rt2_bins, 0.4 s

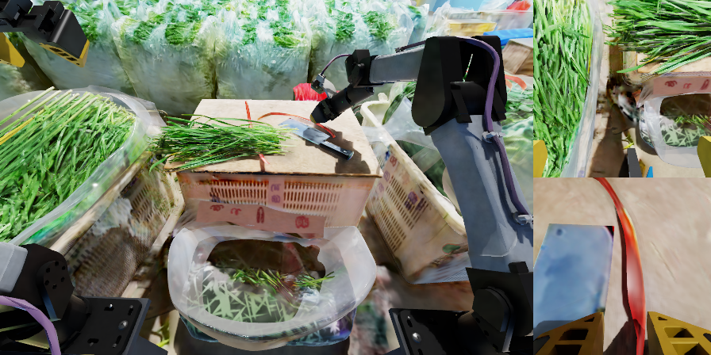R 600 -141 45, 39 60 -70, 81 -59 -6, 23. L 279 346 306, 45 -2 -89, -1 -100 2, 93. Camera -73 -1 404, 72 2 -69, 4 -100 0

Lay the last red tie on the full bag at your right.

0 128 129 115 128 127 127 190 128 128 128 128 128 128 0
